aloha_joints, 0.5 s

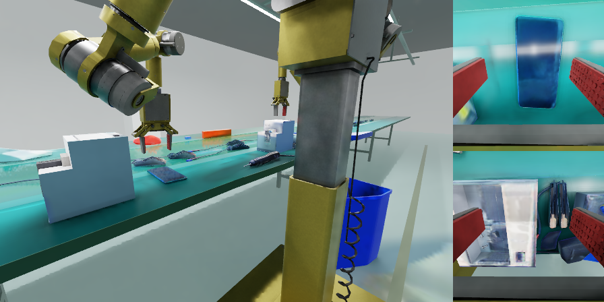R joints -58 84 -107 115 25 -143 -147, 409 -428 194, -1 2 -100, -2 -100 -2, 83. L joints -119 -68 143 -112 -33 107 -56, 440 336 90, 10 0 -100, -6 -100 -1, 83. Camera -217 619 239, 71 -67 -22, -69 -72 0
[-2.072, -1.181, 2.492, -1.956, -0.578, 1.862, -0.975, 1.00, -1.015, 1.472, -1.871, 2.012, 0.438, -2.491, -2.560, 1.00]

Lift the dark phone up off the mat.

[-2.041, -1.075, 2.717, -1.932, -0.624, 1.653, -1.110, 1.00, -1.022, 1.474, -1.873, 2.017, 0.436, -2.490, -2.559, 1.00]
